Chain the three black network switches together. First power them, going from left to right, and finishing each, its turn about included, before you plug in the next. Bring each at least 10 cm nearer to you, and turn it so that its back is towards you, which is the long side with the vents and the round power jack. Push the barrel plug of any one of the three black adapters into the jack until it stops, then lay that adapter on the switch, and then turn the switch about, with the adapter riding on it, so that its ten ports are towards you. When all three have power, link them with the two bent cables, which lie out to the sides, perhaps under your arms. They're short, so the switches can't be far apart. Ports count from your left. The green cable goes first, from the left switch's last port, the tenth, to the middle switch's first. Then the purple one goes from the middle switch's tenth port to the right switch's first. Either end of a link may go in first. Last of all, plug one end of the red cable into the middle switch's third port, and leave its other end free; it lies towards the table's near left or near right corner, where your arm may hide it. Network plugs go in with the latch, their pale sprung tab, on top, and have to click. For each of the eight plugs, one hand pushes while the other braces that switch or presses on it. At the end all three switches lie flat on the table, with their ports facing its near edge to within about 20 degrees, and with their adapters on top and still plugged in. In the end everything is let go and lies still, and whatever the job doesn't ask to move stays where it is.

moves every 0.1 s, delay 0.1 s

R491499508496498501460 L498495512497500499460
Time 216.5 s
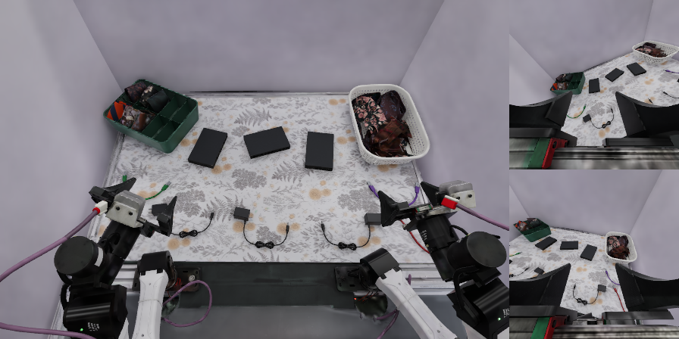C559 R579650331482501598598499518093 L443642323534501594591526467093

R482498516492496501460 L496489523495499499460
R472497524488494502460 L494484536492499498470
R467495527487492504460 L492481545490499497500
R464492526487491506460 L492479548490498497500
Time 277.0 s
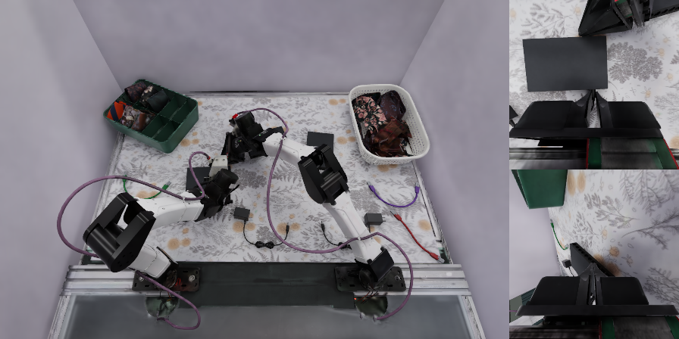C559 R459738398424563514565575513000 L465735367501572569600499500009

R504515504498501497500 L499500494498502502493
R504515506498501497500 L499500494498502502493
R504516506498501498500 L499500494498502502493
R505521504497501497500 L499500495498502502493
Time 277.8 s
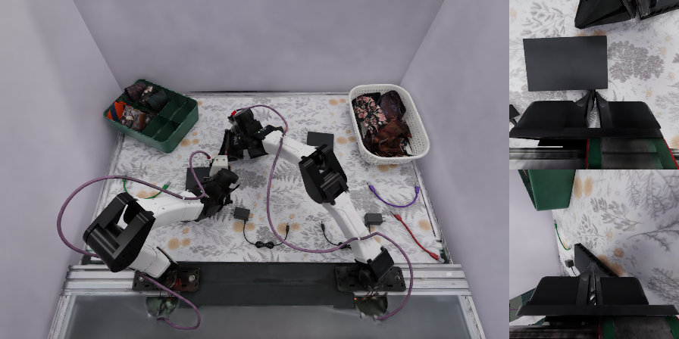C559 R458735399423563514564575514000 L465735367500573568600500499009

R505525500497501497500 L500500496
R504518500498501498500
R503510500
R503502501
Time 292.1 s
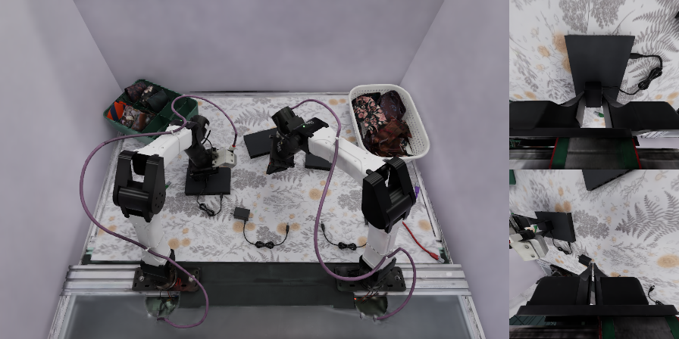C559 R507715375460589522591542496000 L451730382519598499502499400032

L507499498
L507499497
L507499497
L506499497
L505499497
L504499497
L502500499500500499521
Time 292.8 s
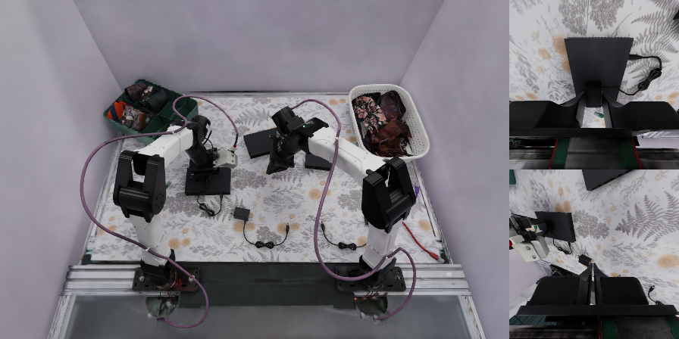C559 R507715375460589522591542496000 L451730382519598499501499400032

L500500500500500501521
L499478501500500501521
L496454502
L495455503
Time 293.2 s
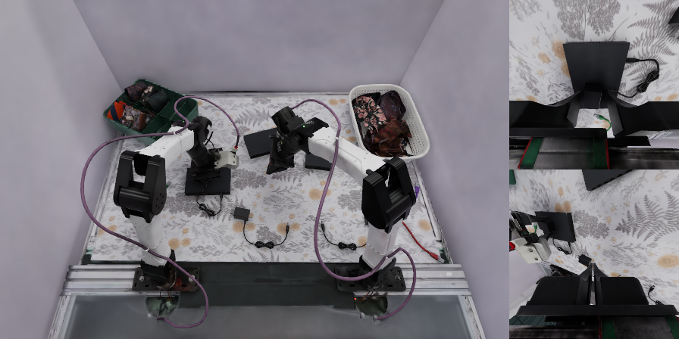C559 R507715375460589522591542496000 L453729382520598498500498400053

L495464503
L493480497
L492488495
L493488499
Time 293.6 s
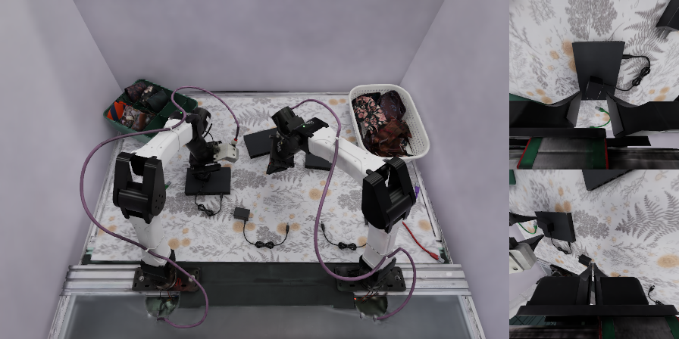C559 R507715375460589522591542496000 L453723382520598498500498400053

L494488501
L494488503502499501500
L495489504503499501500
L495492504503499501500
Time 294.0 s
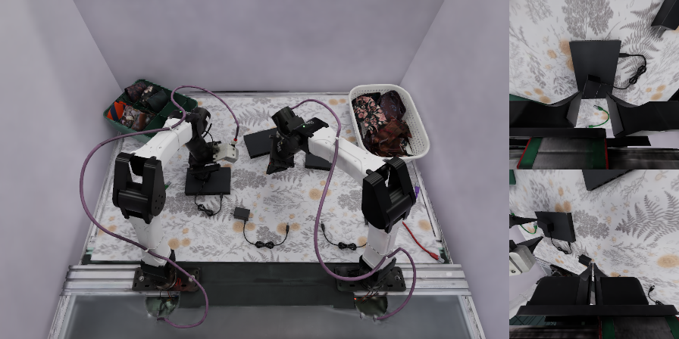C559 R507715375460589522591542496000 L453720382520598498500498400053

L496497502
L496500501
L497502501
L498502501
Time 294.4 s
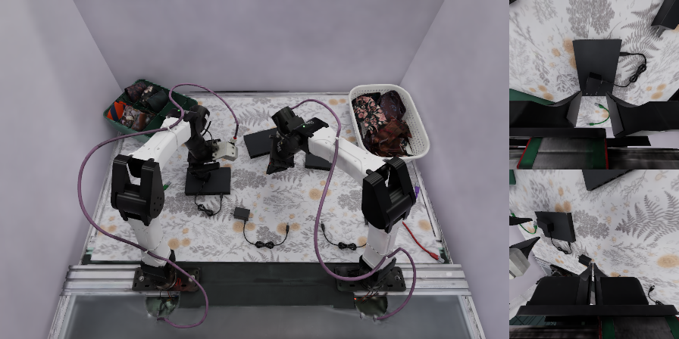C559 R507715375460589522591542496000 L453719382519598499500499400053

L498502501
L499502501
L499502501
L499502501
L500502501
L500502501
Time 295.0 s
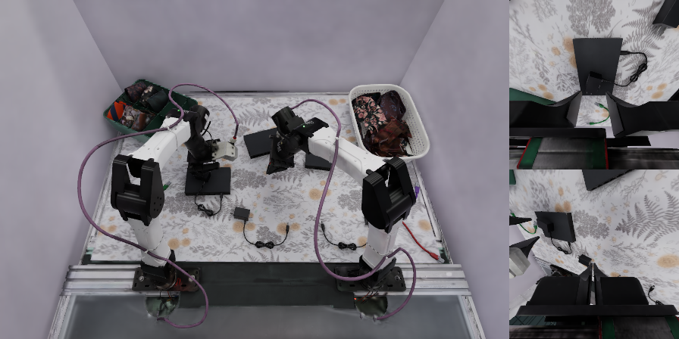C559 R507715375460589522591542496000 L452719382519598500500500400053

L501502500
L501502500
L501502500
L501502500
L500502500
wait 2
L500502499
L500502499
L500501497499496500460
L500500495500491500460
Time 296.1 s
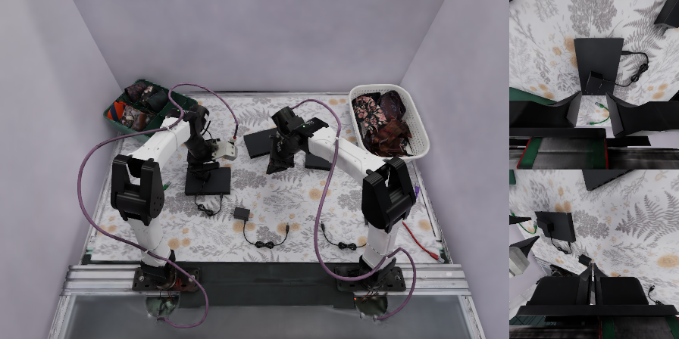C559 R507715375460589522591542496000 L452719383519598500500500400043

L499499492501484499460
L499496489502478498486
L499490490505474497493
L500485492507471496500
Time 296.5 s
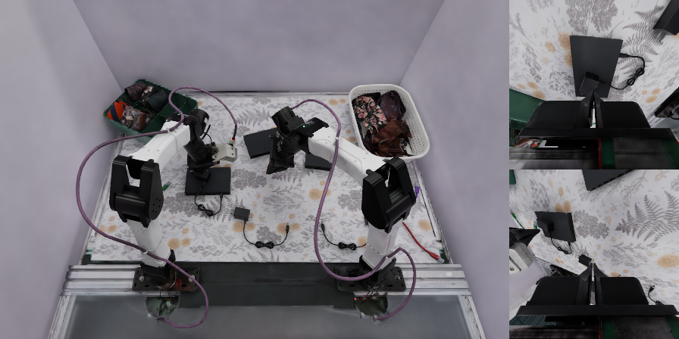C559 R507715375460589522591542496000 L451721379519598501514498401000

R490503506500499502500 L500486493507470495500
R480506512500498505500 L501489493506470494500
R468510520500496508500 L501492494505472494500
R459519524499495509500 L501493496505474495500
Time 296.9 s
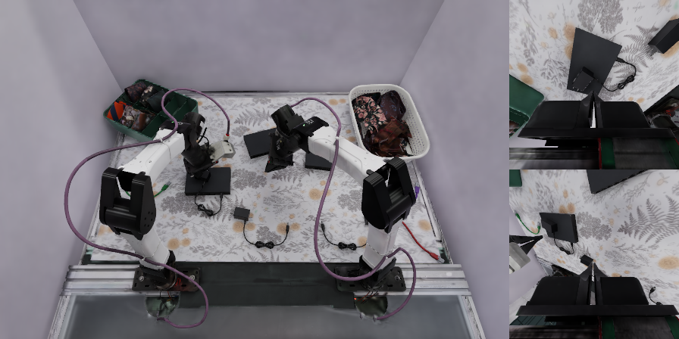C559 R503712378456587524589545499000 L451719375522597510538501408000

R456528524497494509500 L500493498505476495500
R456530523496494510500 L500493498505478494500
R456525523497494511500 L500494498505478494500
R455522524498494512500 L500494498505479494500
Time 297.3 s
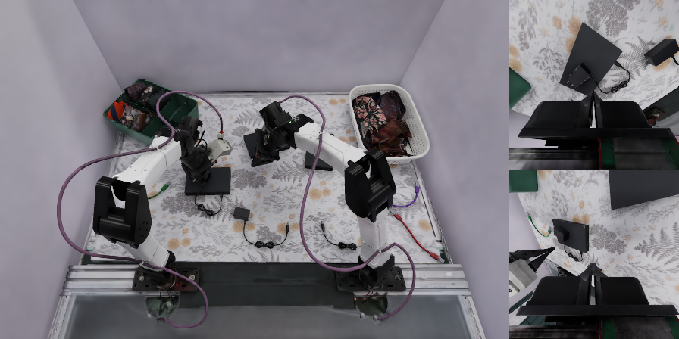C559 R491718386448583521585553503000 L450718372523596516555501417000

R455521525499494512500 L500494498506479494500
R454523523498493512500 L500494498506479493500
R455524522498493511500 L499494499506479493500
R457528521498493511500 L499494500506479492500
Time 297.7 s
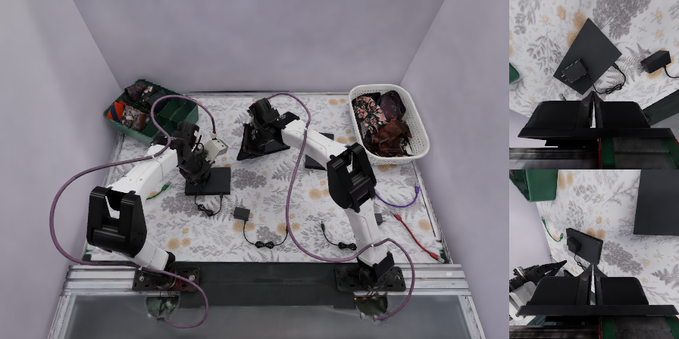C559 R477721394438576520578562508000 L450719369524595522568499427000

R459532520498493511500 L500495501505479492500
R460534518498494511500 L500497501505479492500
R465540515498494510500 L501497500505477490500
R470544511498495509500 L500498499506475489500
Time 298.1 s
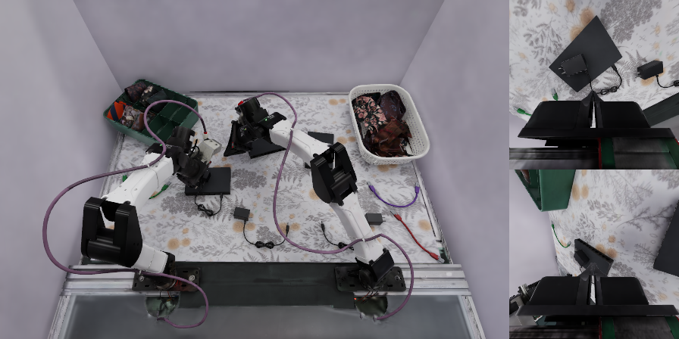C559 R465727401430569518571569513000 L449719367526593528580496440000

R480542505497496506500 L500499499507473488500
R488538501497497504500 L501499501507473487500
R494533499498498503500 L501499503507472486500
R495530499499498503500 L501500504507472485500
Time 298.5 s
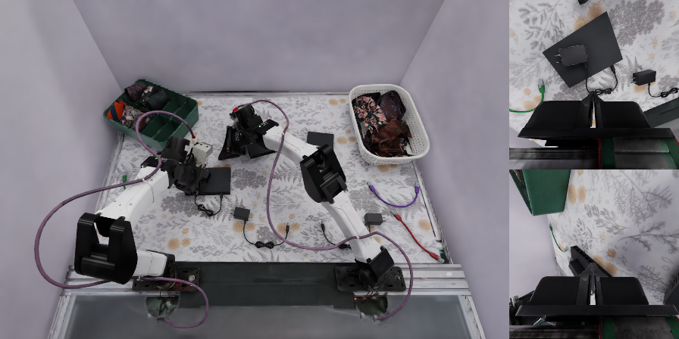C559 R461735403427566516568572514000 L448721363527589536591489459000

R497529497498498502500 L501501505507472484500
R500530495496498500500 L502501506507473483500
R501529494495499499500 L502505508507478486500
R502530493495499499500 L502509509507484489500
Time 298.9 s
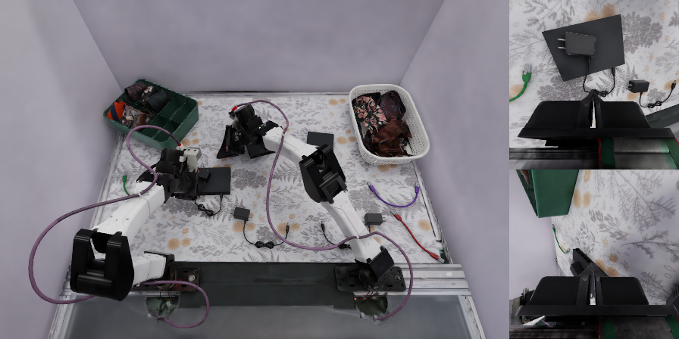C559 R460734404425564517566573516000 L447725360528585544596478482000

R502531493495499499500 L503514511506490492500
R502531493495499498500 L503515512506493494500
R502526494495499498500 L503510514506496496500
R501518496496499499500 L504509514506497497500
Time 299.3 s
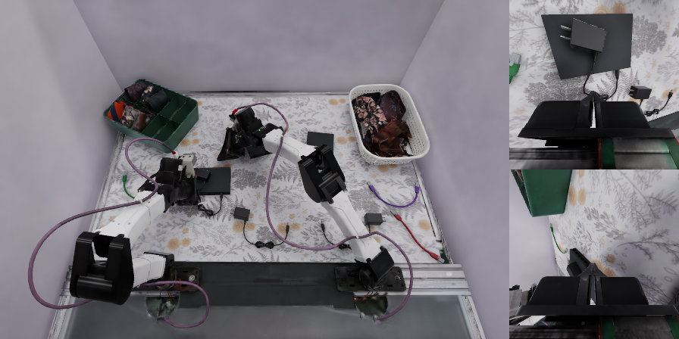C559 R460740403425565515567573515000 L447731359528584547596474488000

R501508497 L503508514505498497500
L503507512505498497500
R500496500 L503505511504498498500
R500496501 L503503510504498498500
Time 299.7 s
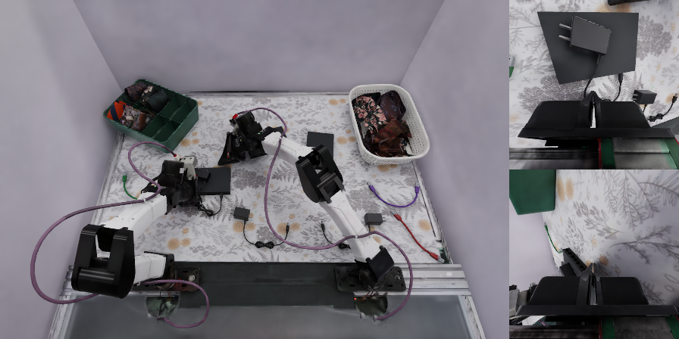C559 R460743402425565513567573513000 L447735360528583548596474488000

R500496501 L503504510504498498500
R500496501 L502506509503499498500
R500496501 L502507508503499498500
R500496501 L502503508503499498500
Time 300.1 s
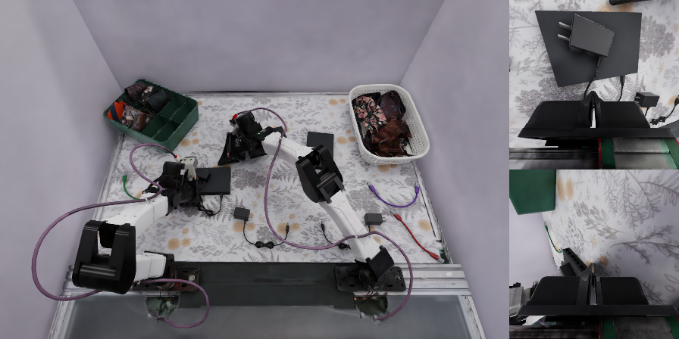C559 R460743402425565513567574513000 L448737361528583548596474488000

R500496501 L502500507503499498500
R500496501 L502498507503499498500
R500497501 L502498507503499498500
R500497501 L502498506503499498500
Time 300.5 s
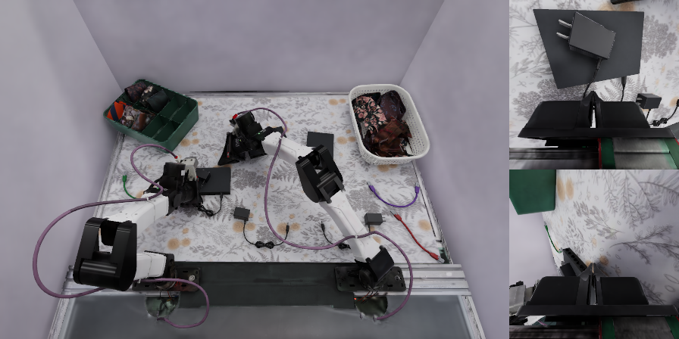C559 R460743402425565513567574513000 L448737361529582549596474488000

R500497501 L502499506502499498500
R500497501 L502499505
R500497501 L502499504
R500497501 L501499502
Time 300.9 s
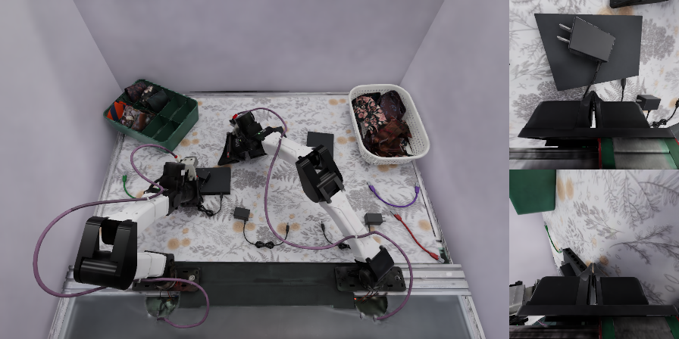C559 R460743402425565513567574513000 L448737363529581550596473488000

R500497501 L501498502
R500497501
R500497501
R500497501
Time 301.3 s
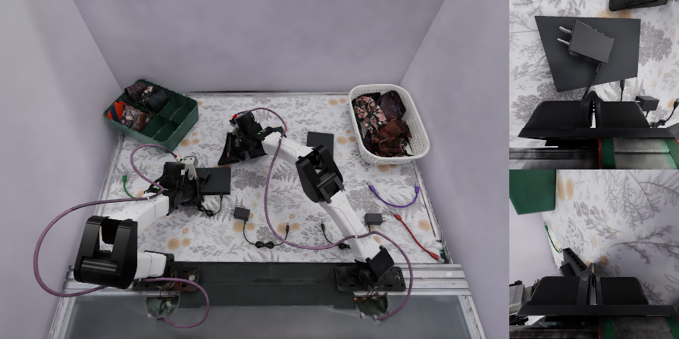C559 R460743402425565513567573513000 L448737363530581551595472489000

R500497501
R500497501
R500497501
R500497501
R500497501
R500497501
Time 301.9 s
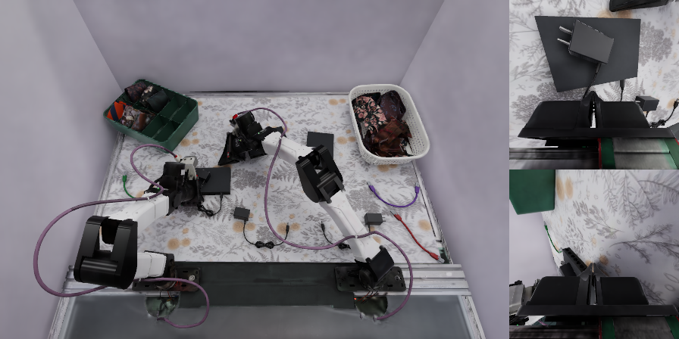C559 R460743402426566513567573513000 L448737363530581551595472489000

R500497501
R500498501
R500498501
R500498501
R499497501
R499498501
R497498491500498500500 L499499509502499501500
R496498481499497501500 L498497519504499502500
R495499474497496501500 L497497525506499502500
R495500469497495501500 L497495529508499502500
R499500477498496501500 L495496521506500501500
R506502482499497500500 L493497514504501501500
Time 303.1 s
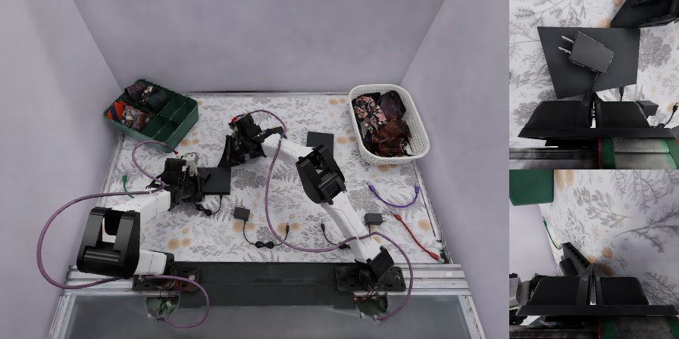C559 R460742397425566512567573514000 L448737367530581551595472489000

R511505480499497499500 L490497513503501501500
R515507479500498498500 L487498512502502501500
R515508475501498498500 L485498513501502501500
R513508474502498498500 L484498514
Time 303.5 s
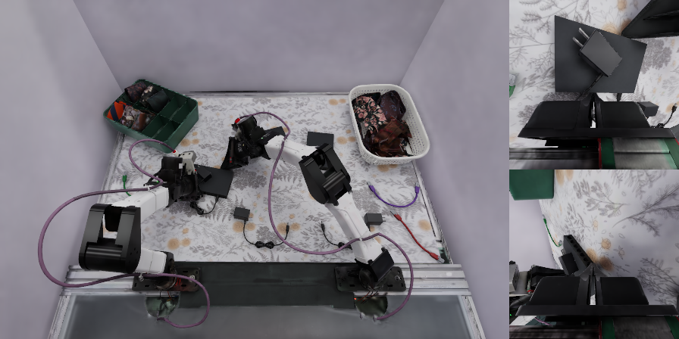C559 R464741394426566513568572513000 L445737368530581550595470490000

R510507472502498498500 L485498514501503502500
R506506472503498498500 L486498513500504501500
R502504471504498499500 L488499513499505501500
R500502470504498499500 L489499514499505500500
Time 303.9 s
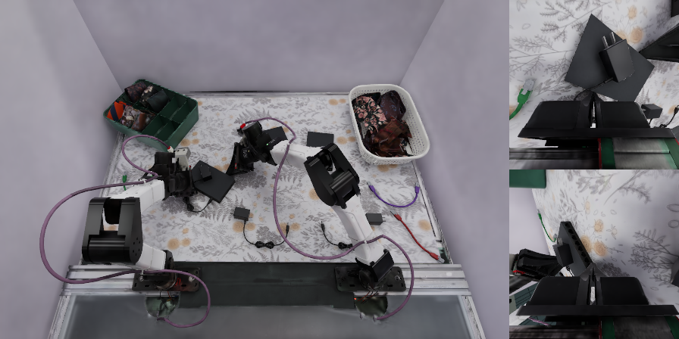C559 R469742388428568515569571514000 L440737372530582548595471491000

R498503471505498499500 L492500513498505499500
R497503473505499500500 L494500513498505499500
R495503474505500500500 L496500513497505499500
R493502474505501500500 L498500513497505499500
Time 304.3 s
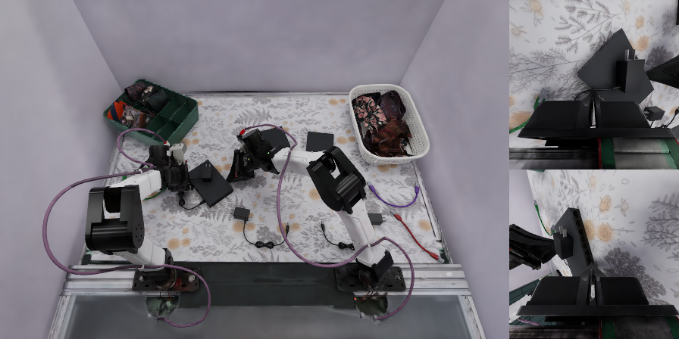C559 R469741381429568517570569518000 L437737377530584545595471490000

R491502476505501499500 L499501513496505499500
R490502476506502499500 L500502512495504499500
R489502478506502500500 L502503512495504499500
R489503481506503500500 L504503511495504499500
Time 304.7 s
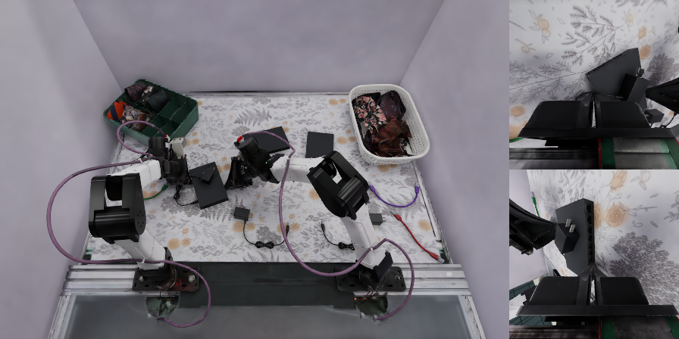C559 R467741374430568521571567520000 L436738382531586541595471490000

R491503486504502500500 L504503507496503499500
R492505489503502500500 L505504505497503499500
R493505491503502500500 L506505503497503499500
R493505490503502500500 L506505503497503500500
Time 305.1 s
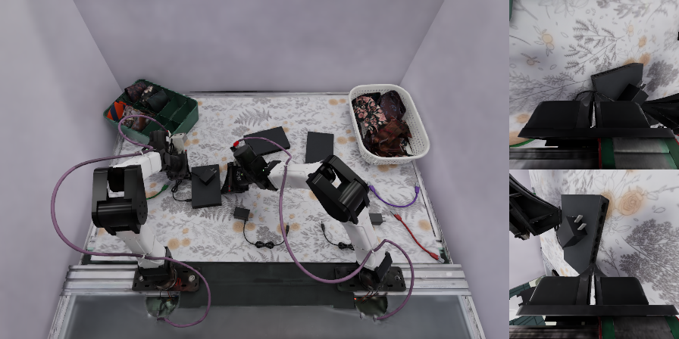C559 R465741371431568524572566522000 L436738385531587539595470490000

R492505489503501500500 L506506504497502500500
R494505490 L506506501497502500500
R496505494 L505504500499502500500
R497505497500499501500 L505501498500502500500
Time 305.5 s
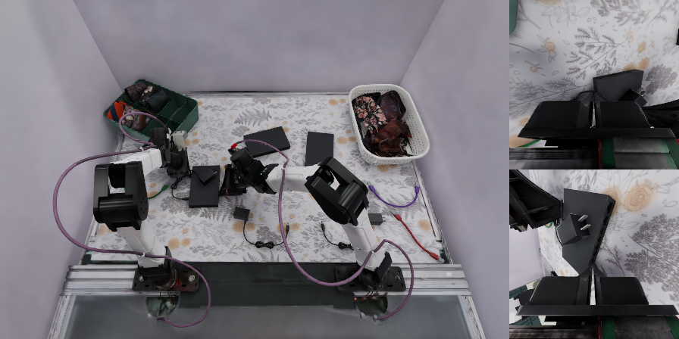C559 R463741369431568526573565522000 L436738387531587539595470490000

R498505498 L505501498
R498505498 L505502497
R498505499 L505502497
R498505499 L505502497
R498505499 L505502498
R498505499 L505502497
R498505499 L505502498
R498505499 L505502498
R499505499 L505501497
R499505499 L504501497
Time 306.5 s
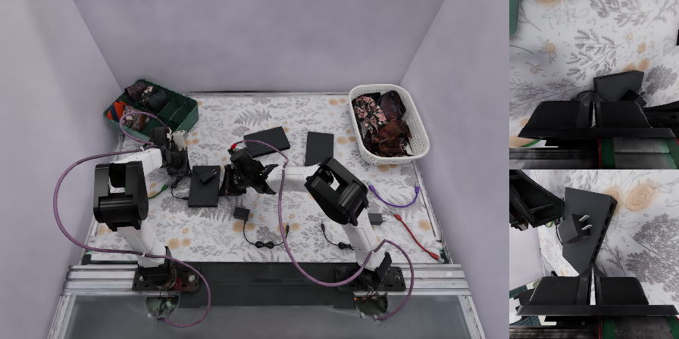C559 R463741369431567526572565523000 L436738388531587539595471489000

R499505499 L504502496
R499505499 L503502495
R500505499 L503502495
R500505499 L503502495
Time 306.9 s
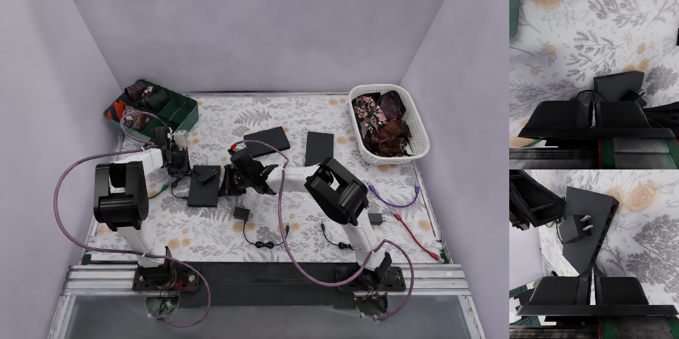C559 R462740369430567526572566523000 L436738388531586540595471489000

R500505499 L503502495
R500504499 L503502495
R501503499 L503502495
R501502499 L503502495
